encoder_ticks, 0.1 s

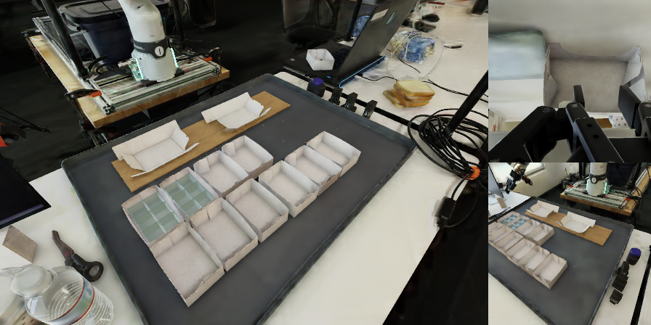R joints -70 34 11 -112 102 155 -137, 392 -576 76, 69 -27 -67, 35 94 -3, 38. Camera 919 -362 469, -52 47 -72, 66 75 1
1257,2439,2171,779,3207,3809,492,38

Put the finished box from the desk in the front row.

1247,2463,2168,802,3210,3786,483,38
